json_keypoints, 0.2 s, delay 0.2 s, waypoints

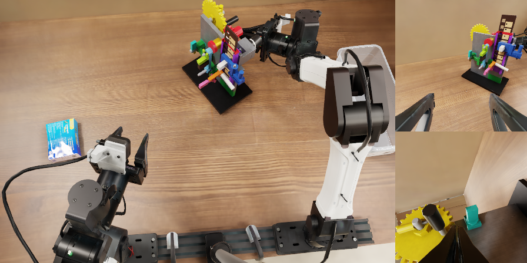R 544 -114 145, 55 81 -20, -29 -4 -96, 4. L 217 170 243, 93 -34 -14, -34 -94 0, 57. Camera -41 47 891, 37 -2 -93, -8 -100 -1
{"right": {"points": [478.3, -211.7, 169.3, 547.8, -114.0, 156.4, 541.0, -115.0, 133.8]}, "left": {"points": [104.7, 210.7, 259.5, 203.6, 134.4, 243.2, 229.6, 206.6, 243.1]}}

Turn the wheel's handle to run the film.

{"right": {"points": [474.9, -211.3, 169.0, 544.0, -113.8, 153.9, 538.0, -114.6, 134.8]}, "left": {"points": [104.5, 212.1, 260.4, 202.4, 134.3, 243.9, 229.4, 206.9, 243.7]}}
